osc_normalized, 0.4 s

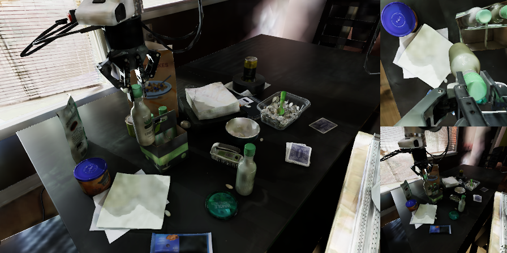R 579 211 290, 3 -2 -100, -33 -95 1, 26. Camera 191 501 540, 50 -62 -60, -80 -60 -5

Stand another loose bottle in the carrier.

[0.056, -0.217, 0.082, 0.000, -0.003, 0.068, 0.99]
